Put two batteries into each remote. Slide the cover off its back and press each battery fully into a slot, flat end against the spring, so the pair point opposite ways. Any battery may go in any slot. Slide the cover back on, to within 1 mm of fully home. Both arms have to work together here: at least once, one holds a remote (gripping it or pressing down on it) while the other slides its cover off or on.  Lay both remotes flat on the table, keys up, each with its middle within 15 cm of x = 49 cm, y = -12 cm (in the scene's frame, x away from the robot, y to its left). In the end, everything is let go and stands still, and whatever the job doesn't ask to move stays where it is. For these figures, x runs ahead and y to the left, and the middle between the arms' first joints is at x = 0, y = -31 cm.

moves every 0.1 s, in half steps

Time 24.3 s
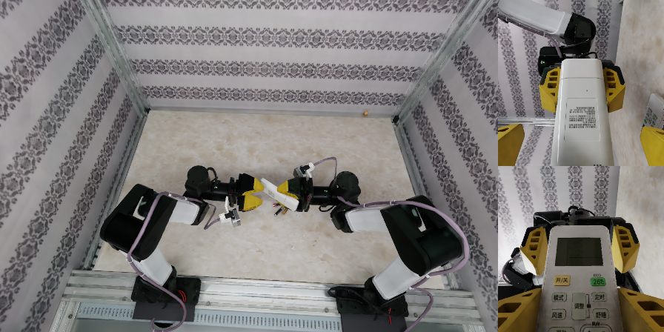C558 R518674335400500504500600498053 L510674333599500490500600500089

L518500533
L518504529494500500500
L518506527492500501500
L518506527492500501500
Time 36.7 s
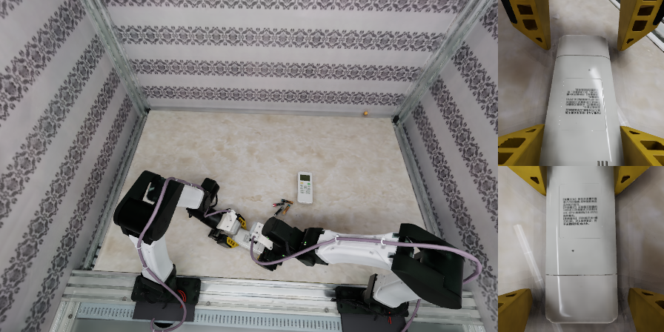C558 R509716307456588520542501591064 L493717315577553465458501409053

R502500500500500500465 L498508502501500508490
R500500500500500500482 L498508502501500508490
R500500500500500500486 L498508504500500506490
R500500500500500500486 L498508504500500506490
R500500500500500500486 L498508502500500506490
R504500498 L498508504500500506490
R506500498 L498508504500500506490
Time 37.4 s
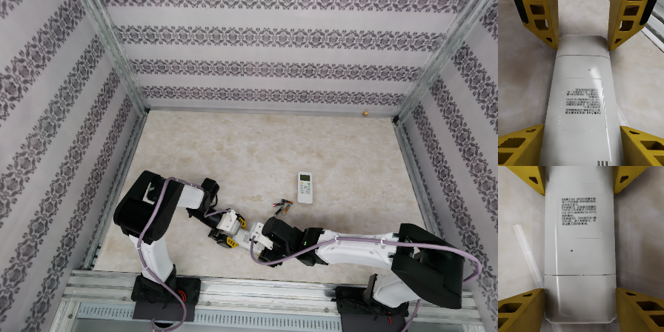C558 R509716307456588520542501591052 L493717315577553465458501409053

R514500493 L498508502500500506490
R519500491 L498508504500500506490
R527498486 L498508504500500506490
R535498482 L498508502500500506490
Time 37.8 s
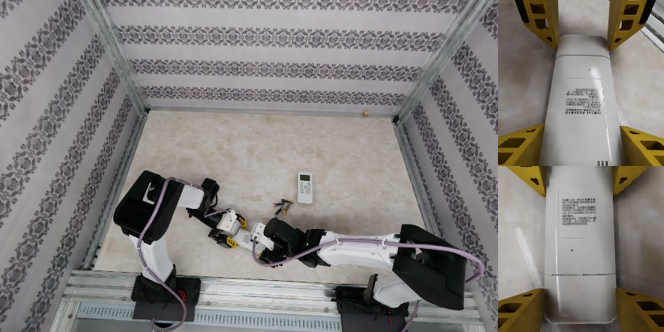C558 R509716307454586521542501591052 L493717315577553465458501409053

R547498477498500494490 L498508504500500506490
R553498475496500492490 L496508506500500506490
R547498481498500492490 L495508508502500506490
R539498484498500492490 L495508508502500506490
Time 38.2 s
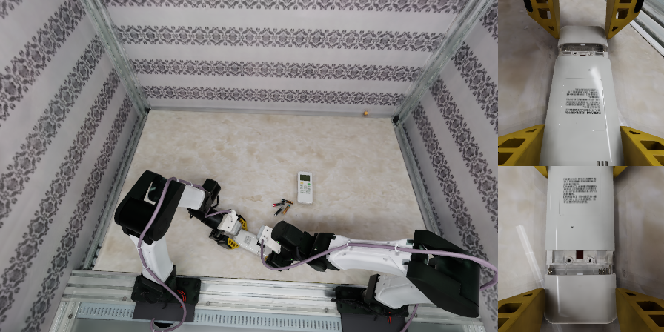C558 R514716304454586520542502591052 L493717314577553464457500410053

R533498486498500494490 L495508508502500506490
R535498486498500494490 L495508508502500506490
R529498488498502494490 L495508508502500506490
R527502488498502494490 L495508508502500506490
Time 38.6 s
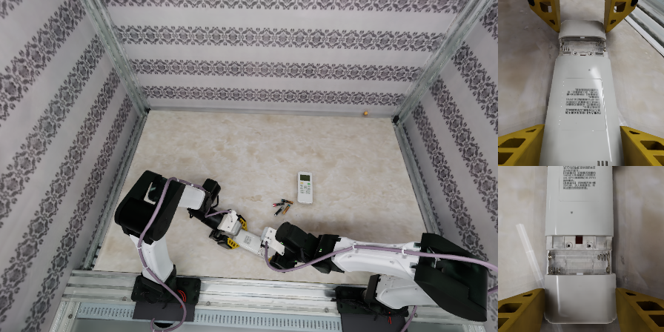C558 R517716303453586520542502591052 L493717314577553464457500410053

R525508488498502494490 L495508508502500506490
R525508488498502494490 L495508508502500506490
R523510491498502494490 L495508508502500506490
R523512491498500492490 L495508508502500506490
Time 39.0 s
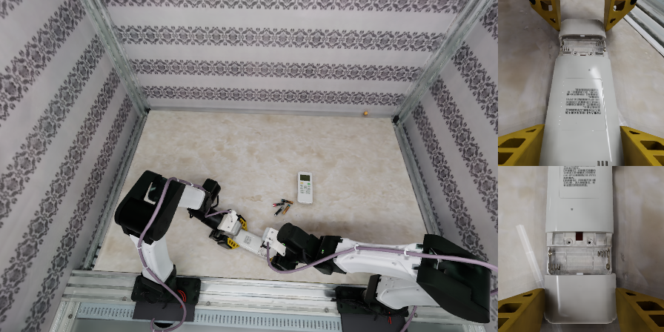C558 R517716303453586520542502591052 L493717314577553464457500410053

R523512491498502492490 L495508508502500506490
R523512491495502490490 L495508508502500506490
R523512491495502490490 L495508508502500506490
R523512491495502490490 L495508508502500506490
R523512491495502490490 L495508508502500506490
R523512491495502490490 L495508508502500506490
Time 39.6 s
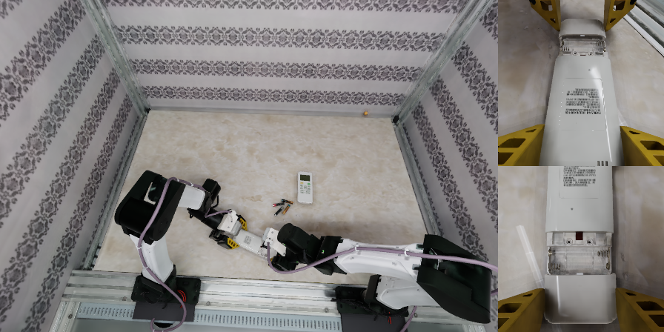C558 R517716302452585520542502591052 L493717314577553464457500410053

R521510491498500492490 L495508508502500506490
R518510493498500492490 L495508508502500508490
R510504497 L495508508502500508490
L495508508502500508490
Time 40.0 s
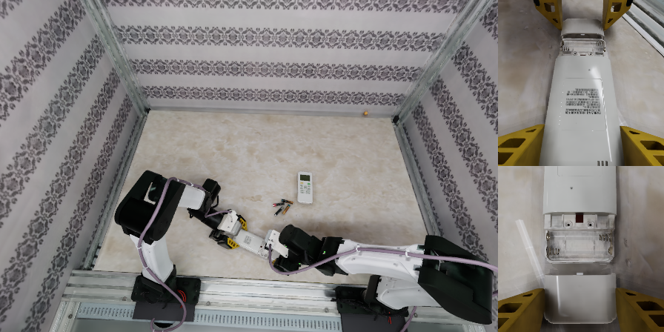C558 R520718301455587519542502591052 L493717314577553464457500410053

L495508508502500506490
L495508508502500506490
R498496502 L495508508502500508490
R498496502 L495508508502500508490
R498498502 L495508508502500508490
R496496502 L495508508502500506490
R496498502 L495508508502500506490
R496496502 L495508508502500508490
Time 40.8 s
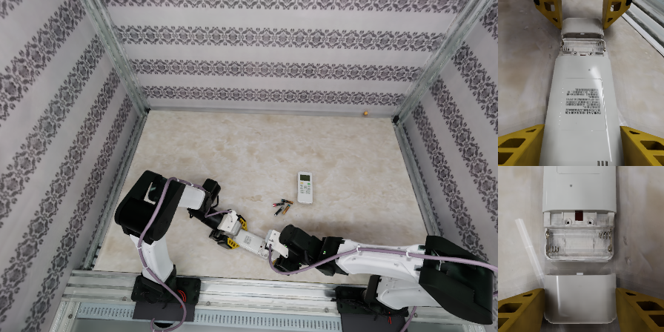C558 R520718301456588519542502591052 L493717314577553464457500410053

R496498502 L495508508502500508490
R496498502500500502520 L495508508502500508490
R496498502500500502520 L495508508502500506490
R494496502500500502515 L495508508502500506490
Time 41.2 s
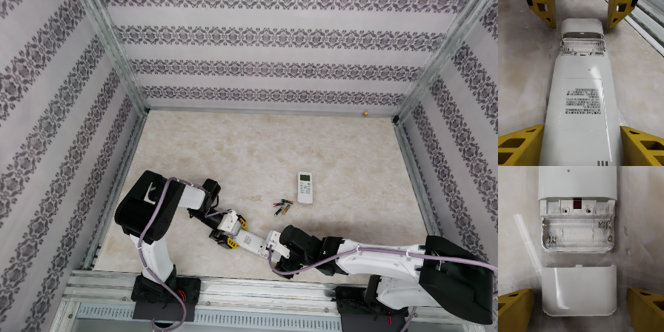C558 R522719301458589518542501591070 L493717314577553464457500410053

R486492505502500506500 L495508508502500508490
R486492505502500508500 L495508508502500508490
R484490505502500508500 L495508508502500508490
R486484505502500508500 L495508508502500506490
R486478505502500508500 L495508508502500508490
R483462513502498504495 L495508508502500508490
R481448519504496500495 L495508508502500506490
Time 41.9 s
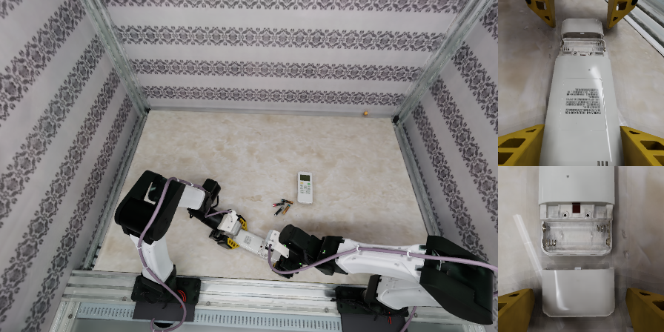C558 R521717302458589519542501591068 L493717314577553464457500410053

R480434535505488490481 L494508506502500508490
R487436545505482478484 L495508508502500508490
R495448554502476466472 L495508508502500506490
R504470556497472456480 L495508508502500508490
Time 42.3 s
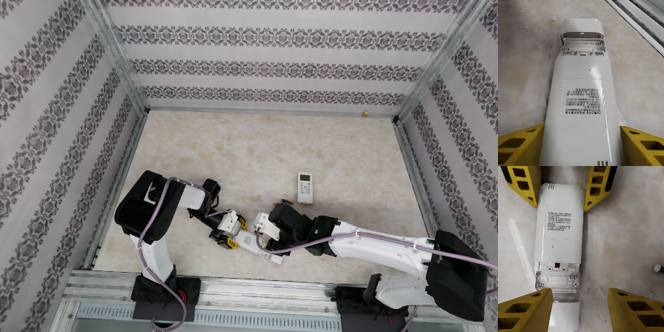C558 R513703312460589521536494593036 L493717314577553464457500410053

R520498535495474456490 L495508508502500508490
R526504534493470454489 L495508508502500508490
R527502542491466452489 L495508508502500506490
R522502535492474462494 L495508508502500506490
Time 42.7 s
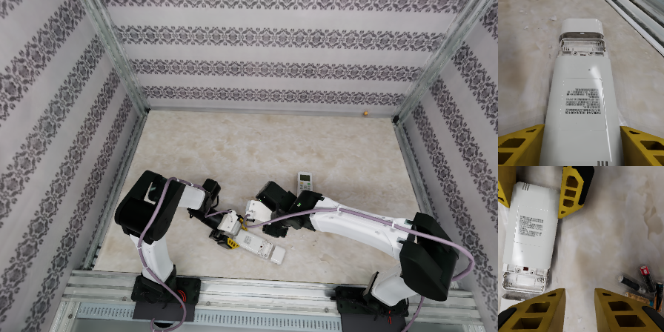C558 R512700323473595518523488597021 L493717314577553464457500410053

R526508538490470463500 L495508508502500508490
R534518538485466457500 L495508508502500508490
R534530556479460453500 L495508508502500506490
R538536556479460455500 L495508508502500508490
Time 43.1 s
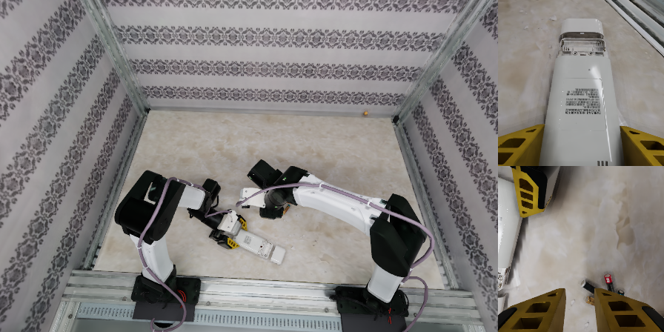C558 R512701335485598513508488599021 L493717314577553464457500410053

R542534525480466463500 L495508508502500508490
R545534507478470467500 L495508508502500508490
R542532499480474473500 L495508508502500508490
R536534506480478475500 L495508508502500506490
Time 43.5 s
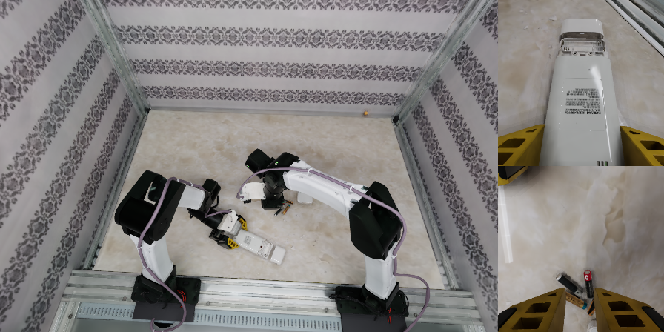C558 R515704341495600507494492600021 L493717314577553464457500410053

R536534504483482477500 L495508508502500506490
R532530500483486481500 L495508508502500508490
R532526494485490485500 L495508508502500508490
R530524492485492487500 L495508508502500506490
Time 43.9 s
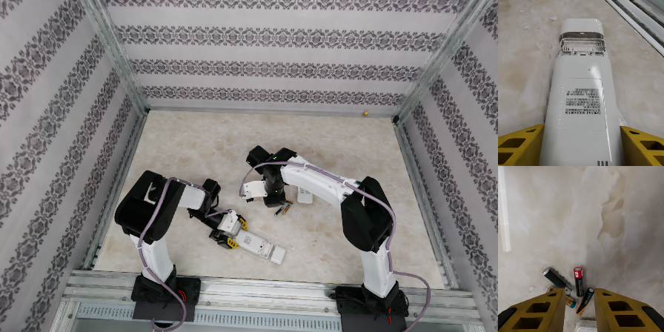C558 R517707344499600505488495599021 L493718314577553464457500410053

R528524492485494487500 L495508508502500506490
R525526490485494487500 L495508508502500508490
R525526488487494487500 L495508508502500508490
R525524486487496489500 L495508508502500508490
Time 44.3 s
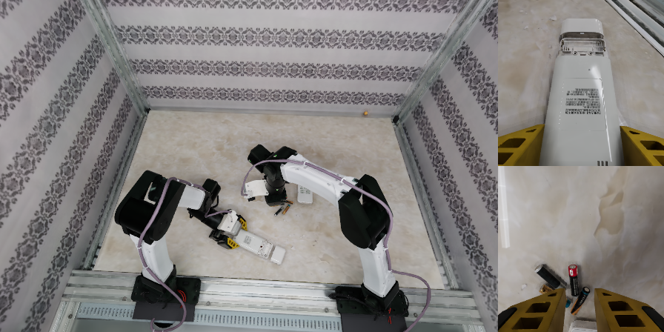C558 R519708346500600504486496599021 L493718314577553464457500410053

R523520485487498491500 L495508508502500508490
R521520483487498491500 L495508508502500506490
R519520481487498491500 L495508508502500506490
R519520479487498491500 L495508508502500508490
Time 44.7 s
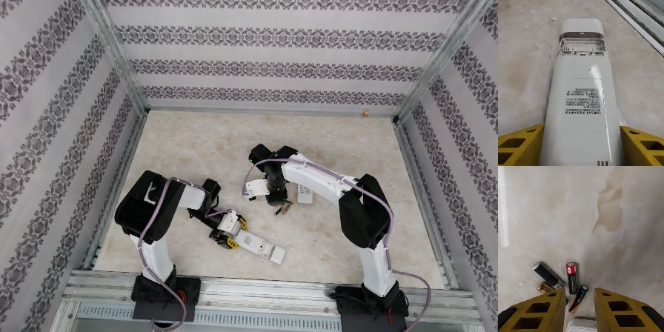C558 R519708346501600504486496599021 L493718314577553464457500410053

R517520479487500491500 L495508508502500508490
R517520479487500491500 L495508508502500508490
R517518481487500491500 L495508508502500506490
R513512483492500493500 L495508508502500506490
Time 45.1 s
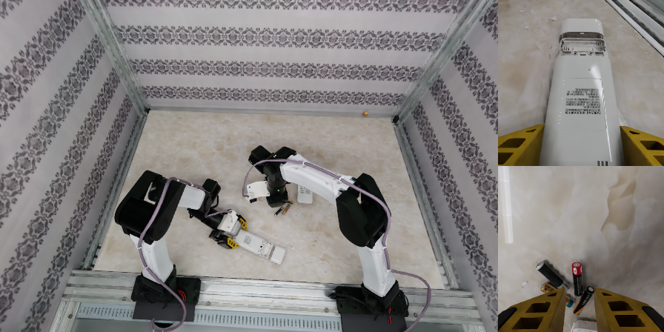C558 R520710345503600501485499599021 L493718314577553464457500410053

R509504489494500496500 L495508508502500508490
R504500494 L495508508502500508490
R502500496 L495508508502500508490
L495508508502500508490
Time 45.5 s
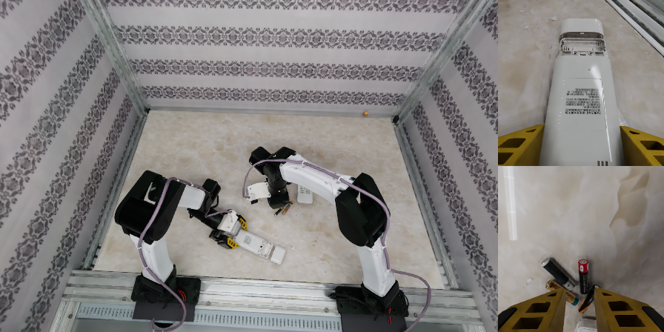C558 R522711344505600499486502599021 L493718314577553464457500410053

L495508508502500508490
L495508508502500508490
R498504502 L495508508502500508490
R498508502500498500500 L495508508502500508490
R494518502500496500495 L495508508502500508490
R492526504500496500495 L495508508502500508490
R490534505 L495508508502500508490
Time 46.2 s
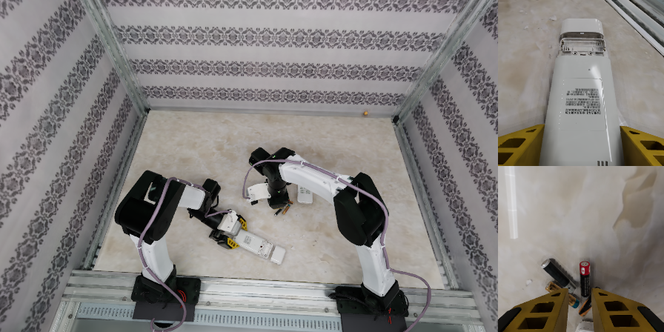C558 R522712343506600497484504599017 L493718314577553464457500410053

R490534507 L495508508502500508490
R489530509504498504500 L495508508502500506490
R487526511506498504500 L495508508502500508490
R485524511506498506500 L495508508502500508490
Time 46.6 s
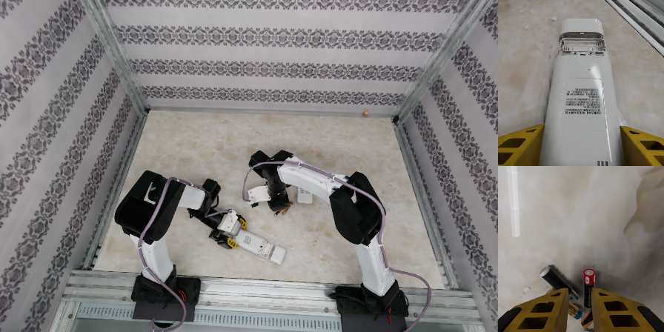C558 R523716343508600496484505599017 L493718314577553464457500410053

R485526511506498506500 L495508508502500508490
R485522511506498506500 L495508508502500508490
R485520511506498506500 L495508508502500508490
R485520511506498506500 L495508508502500508490
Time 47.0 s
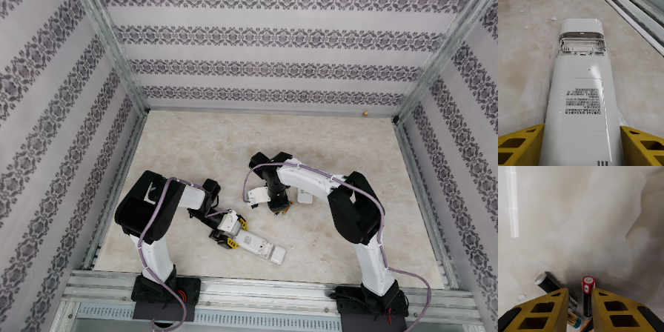C558 R522718343507600496484505599017 L493718314577553464457500410053

R487516511506498504500 L495508508502500508490
R487514511506498504500 L495508508502500506490
R487514509506498504500 L495508508502500508490
R487514509504498504500 L495508508502500508490
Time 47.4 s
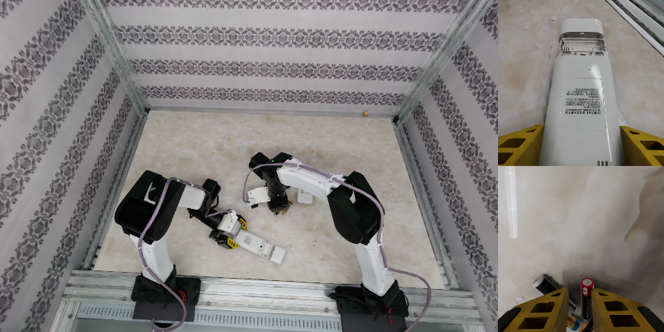C558 R522718343507600497484504599017 L493718314577553464457500410053

R486514507504498504500 L495508508502500508490
R486512507504498504500 L495508508502500508490
R488510507 L495508508502500508490
R492504506 L495508508502500508490
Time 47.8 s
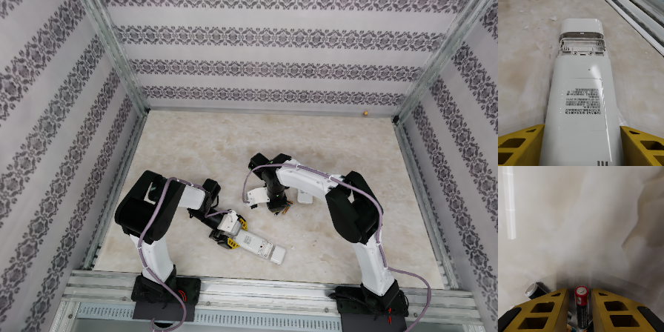C558 R522720344506600498483503599017 L493718314577553464457500410053

R494500504 L495508508502500508490
L495508508502500508490
L495508508502500508490
L495508508502500508490
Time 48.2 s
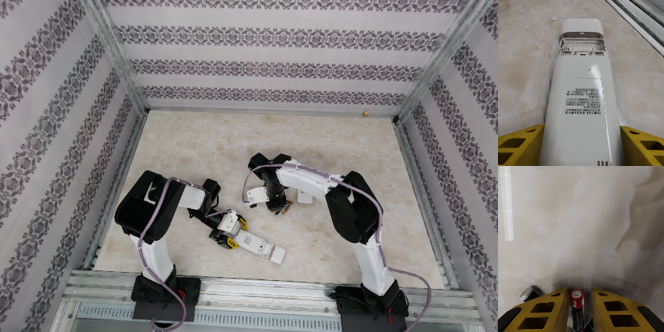C558 R521720345505600499483502599017 L493718314577553464457500410053

L495508508502500508490
R500498498500500500483 L495508508502500508490
R500498498500500500483 L495508508502500508490
R500498498500500500491 L495508508502500508490
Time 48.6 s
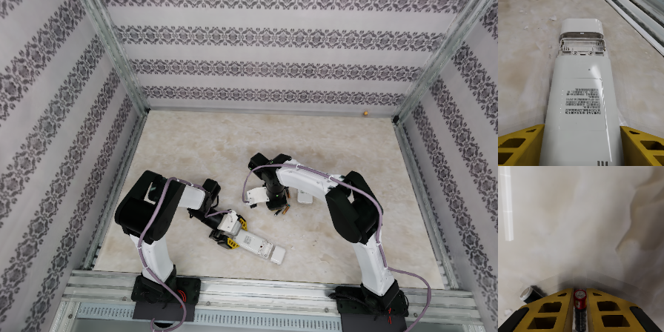C558 R521720345505600499483502599009 L493718314577553464457500410053

R500498498500500500491 L495508508502500508490
R500498498500500500491 L495508508502500506490
R500494500 L495508508502500508490
R500490500 L495508508502500508490
R500478498 L495508508502500508490
R500466498 L495508508502500508490
R499452492498492502491 L495508508502500508490
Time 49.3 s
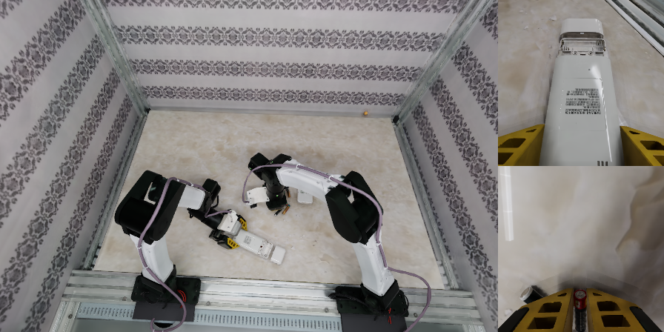C558 R521720344505600498483503599009 L493718314577553464457500410053

R497436484496486502491 L495508508502500508490
R494422472496474506491 L495508508502500508490
R488408463495464510491 L495508508502500508490
R485402447493454514491 L495508508502500508490
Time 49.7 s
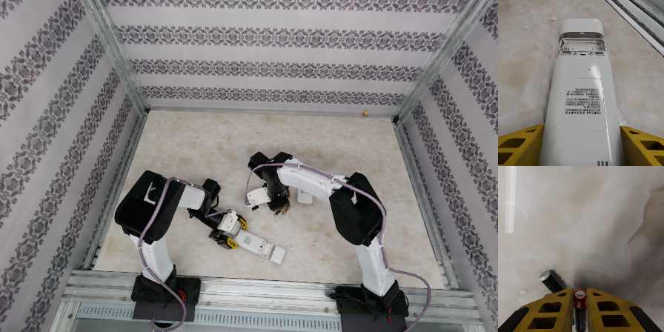C558 R522716342506600497475504597009 L493718314577553464457500410053

R482406435491448517491 L495508508502500508490
R481420423487444515491 L495508508502500508490
R484436411485442513491 L495508508502500508490
R484454399483442513491 L495508508502500508490
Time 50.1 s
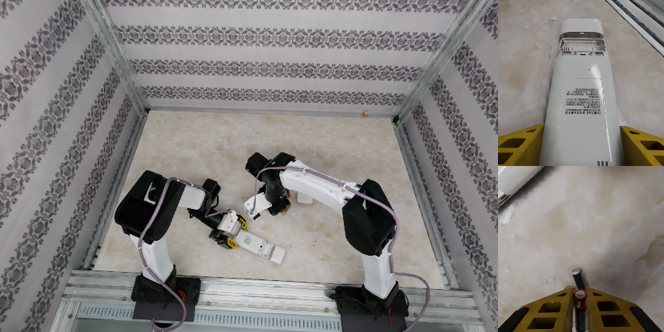C558 R518706333500600495447505585009 L493718314577553464457500410053

R483462393483442513491 L495508508502500508490
R477466393485446515491 L495508508502500508490
R473466395487448517491 L495508508502500508490
R479468419489460515491 L495508508502500508490
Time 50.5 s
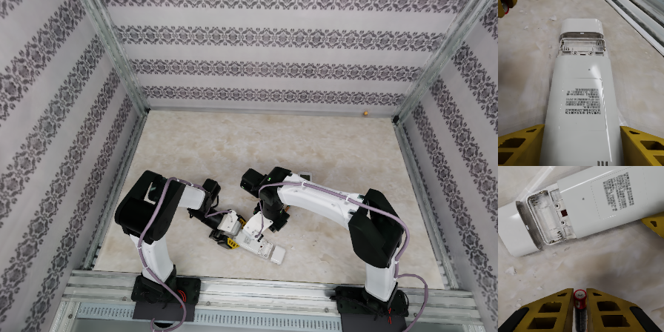C558 R515706318499599487426508567009 L493718314577553464457500410053

R478474431491466517491 L495508508502500508490
R478478439493470516491 L495508508502500508490
R478482439493472514491 L495508508502500508490
R475478451495478516491 L495508508502500508490
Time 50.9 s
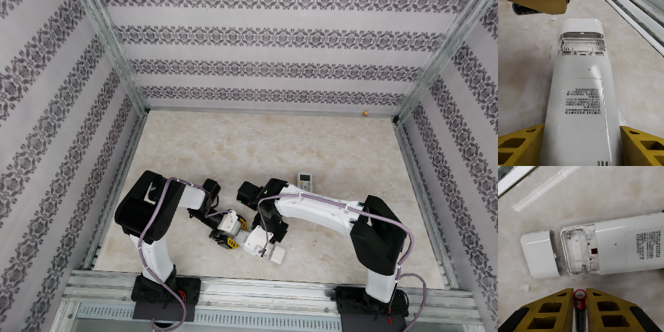C558 R514707308500598483417510554009 L493718314577553464457500410053

R474480466497482518491 L495508508502500508490
R480484473497484516491 L495508508502500508490
R480484475497486516491 L495508508502500508490
R480484475497486516491 L495508508502500508490
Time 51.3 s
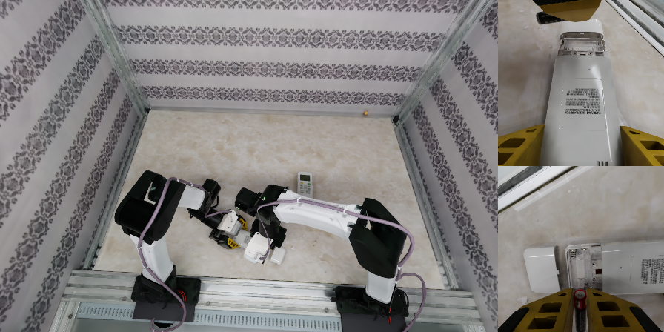C558 R512708305499598481413509548009 L493718314577553464457500410053

R481480481497490514491 L495508508502500508490
R485482489499494514491 L495508508502500508490
R488484495499496514491 L495508508502500508490
R490486497499496512491 L495508508502500508490
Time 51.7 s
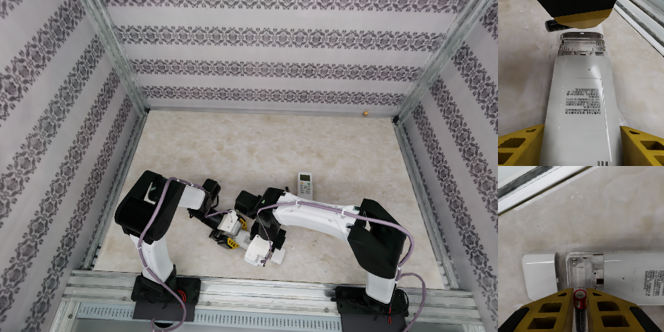C558 R512710304499598480411508545009 L493718314577553464457500410053

R490484499499498512491 L495508508502500508490
R488482503499498512491 L495508508502500508490
R490482501499500510491 L495508508502500508490
R490480499499500510492 L495508508502500508490
